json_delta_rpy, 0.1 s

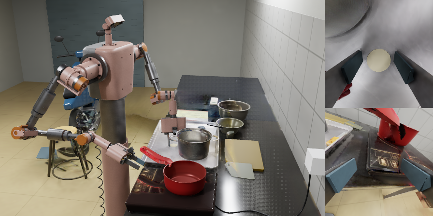R 372 -427 82, 93 -3 -36, 8 -95 29, 78. L 418 -29 17, 12 -21 -97, -86 -50 0, 56. Camera 944 -1677 874, -32 88 -34, 94 34 0

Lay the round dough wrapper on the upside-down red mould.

{"right": {"grip": 0.99}, "left": {"position": {"x": 0.3, "y": 0.0, "z": 0.6}, "rotation": {"roll": 0.0, "pitch": -0.2, "yaw": 0.2}, "grip": 0.51}}
